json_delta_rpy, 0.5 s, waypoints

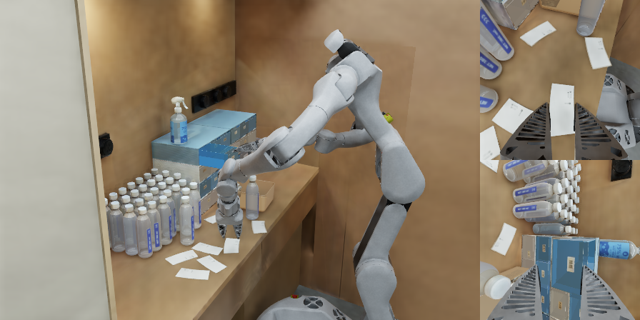R 393 -163 278, 87 -22 -43, 42 -10 90, 78. L 390 100 56, 4 -46 -88, -100 -8 0, 47. Camera 124 1776 991, 13 -93 -34, -99 -14 0

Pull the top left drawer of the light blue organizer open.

{"right": {"position": {"x": -18.3, "y": 6.6, "z": -9.5}, "rotation": {"roll": 0.6, "pitch": 1.4, "yaw": 0.0}, "grip": 0.64}, "left": {"rotation": {"roll": 0.0, "pitch": 0.1, "yaw": 0.0}}}
